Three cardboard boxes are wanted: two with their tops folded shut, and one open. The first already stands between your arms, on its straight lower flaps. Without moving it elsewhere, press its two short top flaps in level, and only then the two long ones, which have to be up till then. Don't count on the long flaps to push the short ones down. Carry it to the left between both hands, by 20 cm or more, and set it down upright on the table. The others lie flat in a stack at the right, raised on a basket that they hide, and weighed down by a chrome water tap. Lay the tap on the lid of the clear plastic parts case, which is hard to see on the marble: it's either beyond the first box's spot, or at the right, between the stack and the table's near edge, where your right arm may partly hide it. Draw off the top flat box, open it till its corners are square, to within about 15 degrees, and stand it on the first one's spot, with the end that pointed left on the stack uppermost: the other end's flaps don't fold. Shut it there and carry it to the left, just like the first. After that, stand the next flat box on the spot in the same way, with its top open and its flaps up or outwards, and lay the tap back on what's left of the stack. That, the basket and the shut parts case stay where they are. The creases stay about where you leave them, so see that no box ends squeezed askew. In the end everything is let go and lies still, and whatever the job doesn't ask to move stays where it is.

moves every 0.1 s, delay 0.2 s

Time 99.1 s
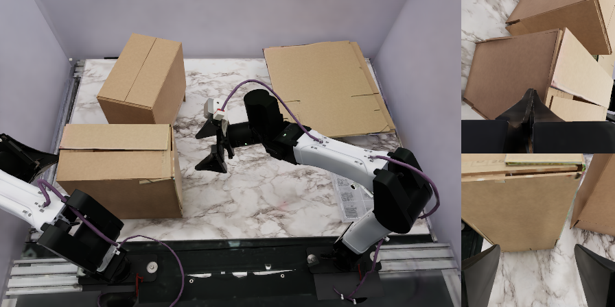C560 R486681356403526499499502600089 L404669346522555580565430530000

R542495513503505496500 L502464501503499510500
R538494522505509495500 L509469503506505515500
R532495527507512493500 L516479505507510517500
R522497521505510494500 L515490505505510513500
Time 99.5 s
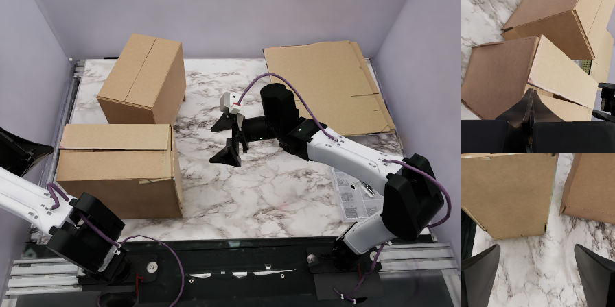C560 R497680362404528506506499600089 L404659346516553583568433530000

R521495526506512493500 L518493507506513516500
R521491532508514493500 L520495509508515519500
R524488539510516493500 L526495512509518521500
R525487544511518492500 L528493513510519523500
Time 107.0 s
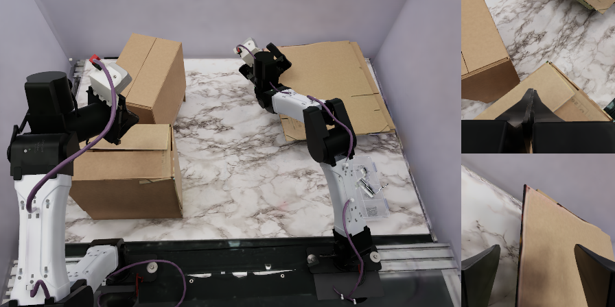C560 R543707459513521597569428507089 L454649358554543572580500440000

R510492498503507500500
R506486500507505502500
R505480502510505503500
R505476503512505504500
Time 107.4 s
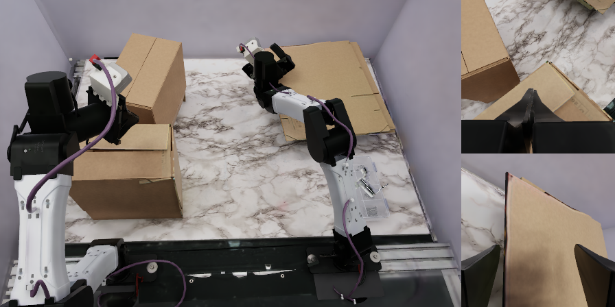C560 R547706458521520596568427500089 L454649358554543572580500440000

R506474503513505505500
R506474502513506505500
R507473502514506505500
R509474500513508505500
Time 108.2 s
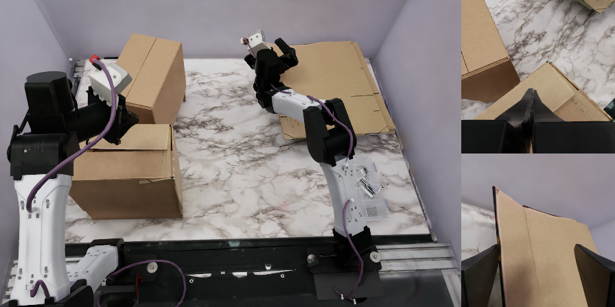C560 R549697460528505596572432483089 L454649358554543572580500440000

R510482497510507504500
R499489501506499503500
R489495505502492501500
R484501503498489499500
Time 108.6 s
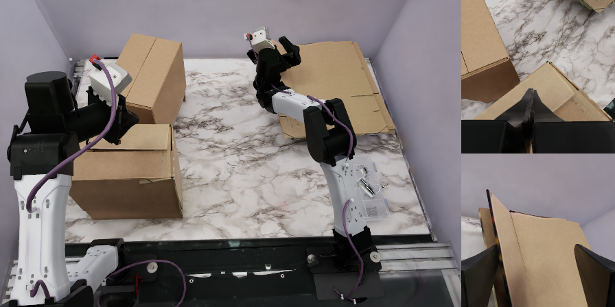C560 R551693460533499594572436473089 L454649358554543572580500440000

R483505500495488498500
R488509487490491496500
R494511475486494494500
R497512464483496493494
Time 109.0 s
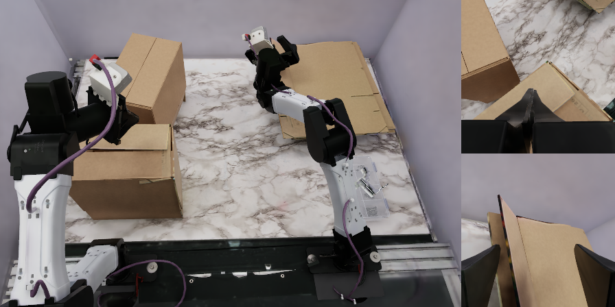C560 R548694460526500597574435480089 L454649358554543572580500440000

R495512461482496493494
R494515461482496493490
R495520463482496493494
R498523470484497495500
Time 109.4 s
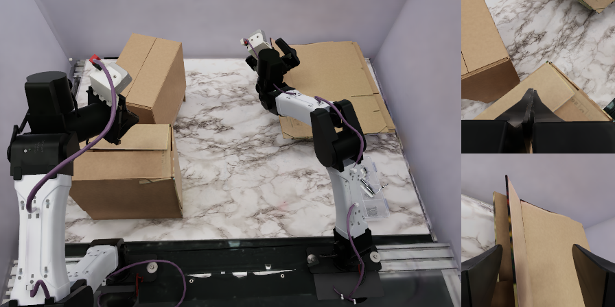C560 R548693452523510597571430490083 L454649358554543572580500440000

R499523473486498496495
R499520476488498497495
R498517476489498497500
R497514478491498498500
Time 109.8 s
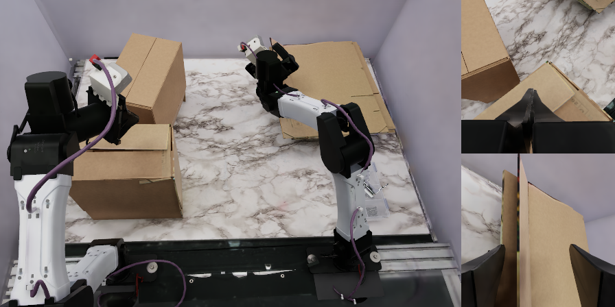C560 R547694445522520595567426501075 L454649358554543572580500440000

R499513485495499499493
R501514490497500501493
R503518493498500501468
R504520494498501501472
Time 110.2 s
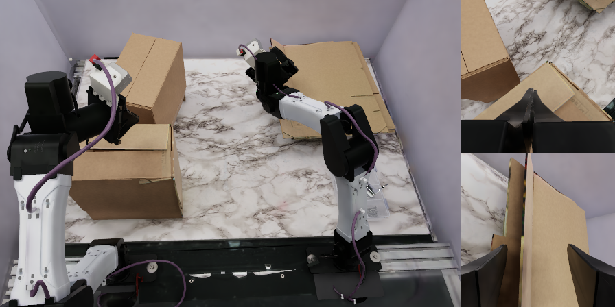C560 R547695441521525595565424506068 L454649358554543572580500440000

R505520494498501501481
R504517495
R503515496
R502514496
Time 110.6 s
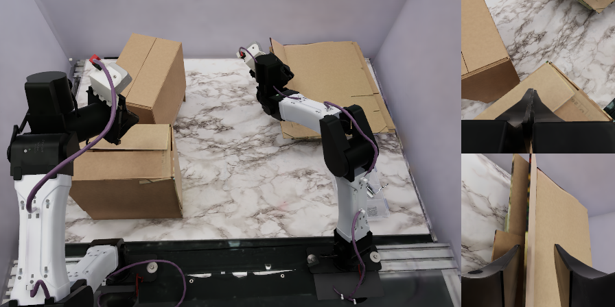C560 R547697441521526594565424506040 L454649358554543572580500440000

R502514496
R502514496
R502514496
R501512496
R501508498
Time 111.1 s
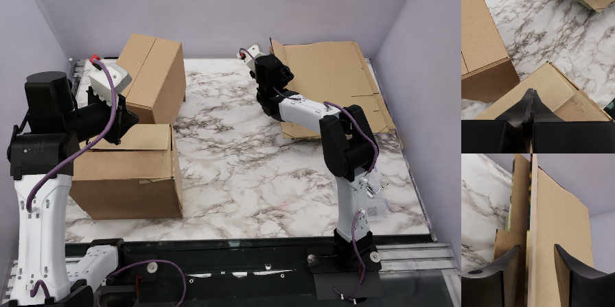C560 R547698440521526594565424506040 L454649358554543572580500440000

R500503500
hold
hold
hold
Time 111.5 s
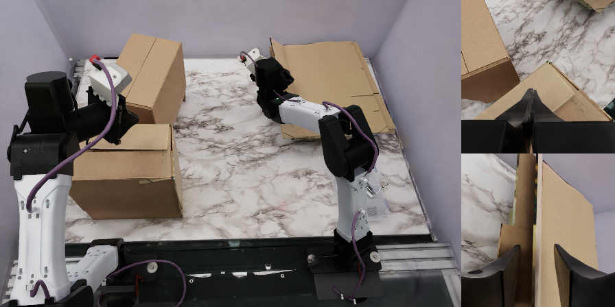C560 R547700439521527594566425506040 L454649358554543572580500440000

hold
R500501500499500499460
R500501500499500499460
R500501500499500499474
R499503500
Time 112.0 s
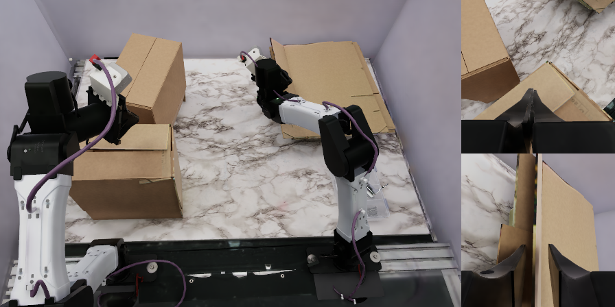C560 R548699440522526594566425505003 L454649358554543572580500440000

R499503500
R499503500
R500498498
R501492496496499498498
R501486494496499498498
R501480493496499499498
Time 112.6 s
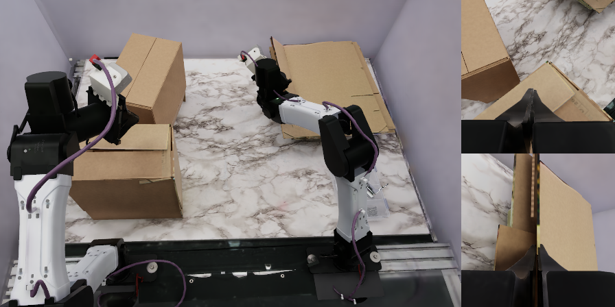C560 R548699440522526594566425505003 L454649358554543572580500440000

R502472486496500501498
R503463480496500504498
R506453470497501508498
R509443462499502511498
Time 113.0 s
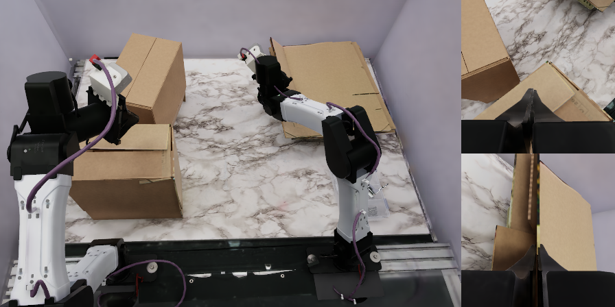C560 R548697438521530593565425510003 L454649358554543572580500440000

R510436458501503514498
R510435455501503515498
R509443453500502516498
R509451452498502516498
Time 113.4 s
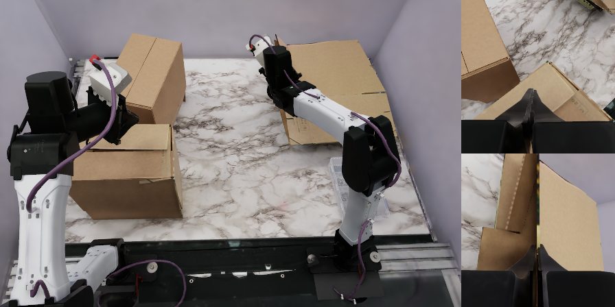C560 R550683429518535592572432512003 L454649358554543572580500440000

R509456450498502518498
R510457447499502519498
R510463447500502519498
R510469448500502519498
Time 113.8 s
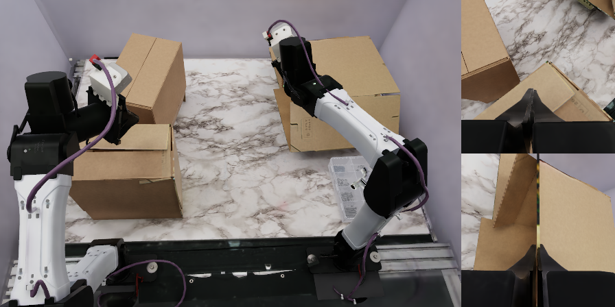C560 R554667414513539591584446511003 L454649358554543572580500440000

R507479458500501515498
R504492459498499514498
R502501457496497513498
R500506465496497510498
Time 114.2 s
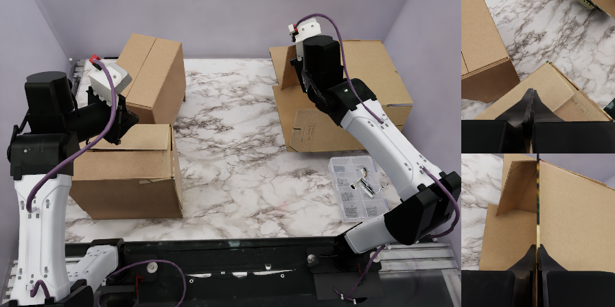C560 R557657401508539592591460509003 L454649358554543572580500440000

R505492469496494513498
R508478474497491515498
R512462481498488518498
R518444487501489519498
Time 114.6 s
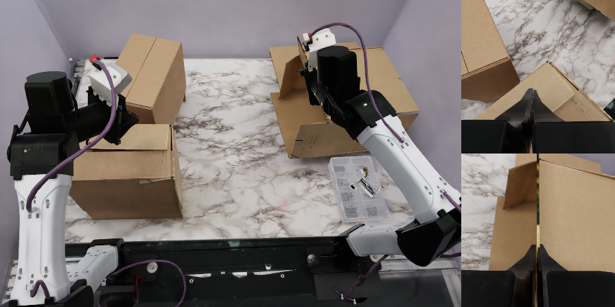C560 R559657389497545589595473517003 L454649358554543572580500440000

R516435490503488518498
R511437491504487516498
R504446492503484514498
R501455494501483512498
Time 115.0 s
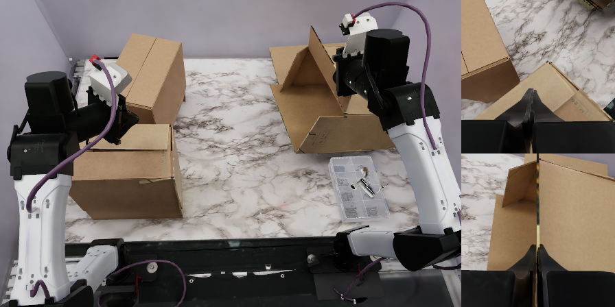C560 R567641387487543589597488520003 L454649358554543572580500440000

R498457491502482510498
R495453488505480508498
R479461480507477505498
R466471473507475502498
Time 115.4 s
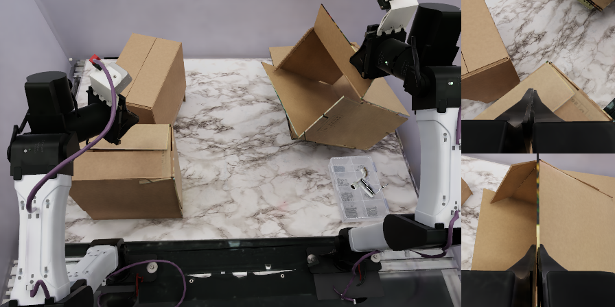C560 R572627385473540588596501529003 L454649358554543572580500440000

R467485478506480500498
R465489476506481499498
R465486474507481499498
R467486475508482499498
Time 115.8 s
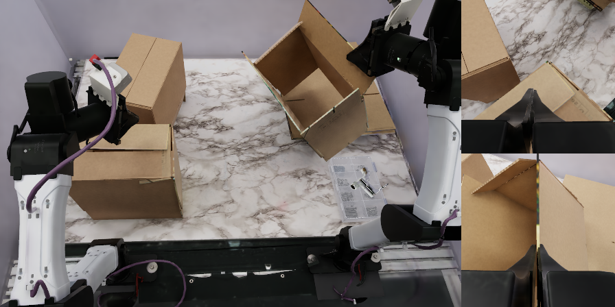C560 R565621380455537581589506546003 L454649358554543572580500440000

R464488473507480499498
R464489473508480499498
R466490475507481499498
R466493472507480500498
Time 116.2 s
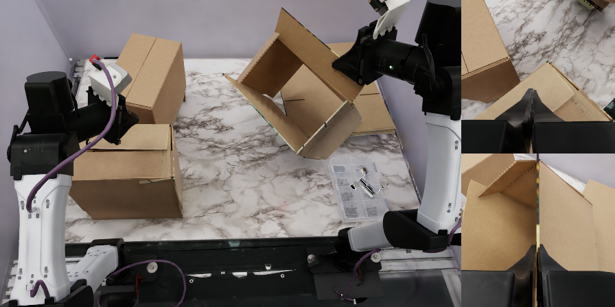C560 R555620372442536573580505560003 L454649358554543572580500440000

R467496470507479499498
R471497473506481499498
R472499470507480499498
R473502469506479499498
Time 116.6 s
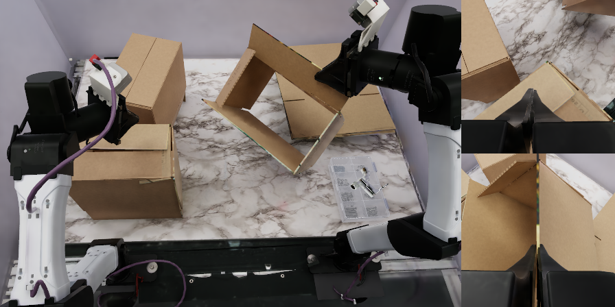C560 R545620363430536561567504574003 L454649358554543572580500440000

R476504472506481499498
R477505469506480500498
R478508467506480500498
R481507472506482500498
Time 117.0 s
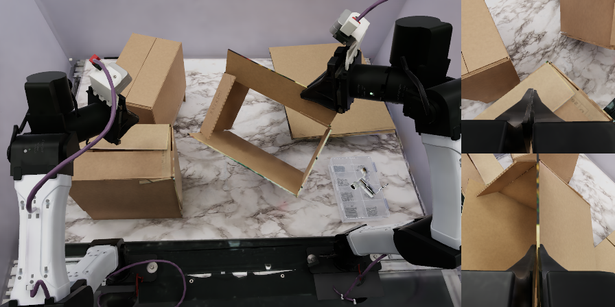C560 R538623353420537548553504585003 L454649358554543572580500440000

R480505470507481500498
R480506470507481501498
R482506475506483501498
R481507473506482501498
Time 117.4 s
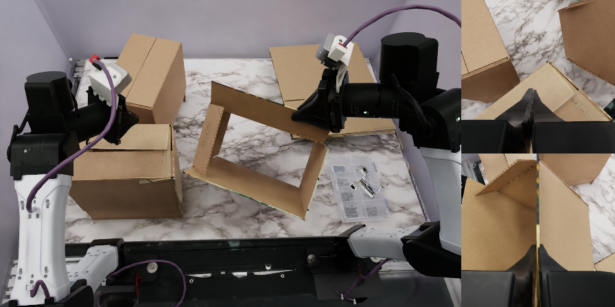C560 R534628343414540533538504593003 L454649358554543572580500440000

R479506472507481502498
R480506474506483502498
R479507473506483502498
R479505474506483503498
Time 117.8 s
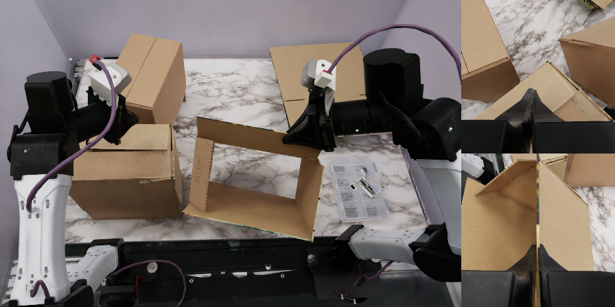C560 R529633333411543517521504598003 L454649358554543572580500440000

R480504477507484503498
R483507483506488503498
R485508490506492503498
R487506494507494504498
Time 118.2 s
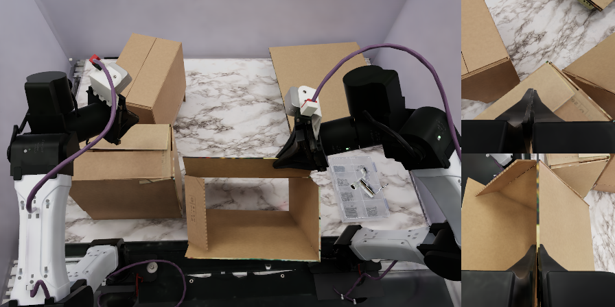C560 R525638323410544501504505600003 L454649358554543572580500440000

R489505499507497504498
R490503503507499504498
R491503505506500504498
R492502504505500504498
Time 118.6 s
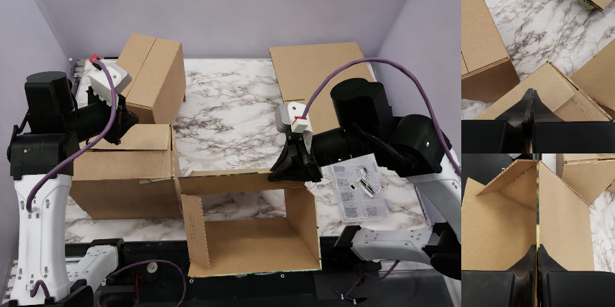C560 R523643319411546496498505600003 L454649358554543572580500440000

R493501503505499504498
R493502502505499503498
R493504502504499502498
R493505502503499501498
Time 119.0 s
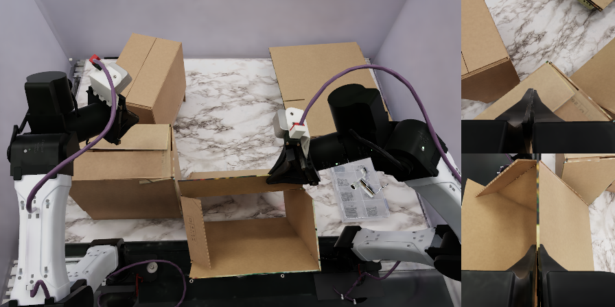C560 R523645318411546496497504600003 L454649358554543572580500440000

R494504504503500501498
R495504504503500501498
R495504504
R495503504
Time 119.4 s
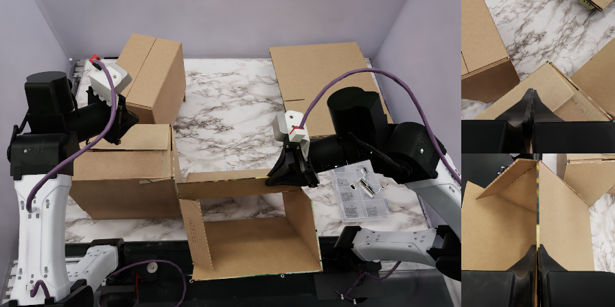C560 R522645318411545495496503600003 L454649358554543572580500440000

R495503504
R495503504
R496503504
R497502504
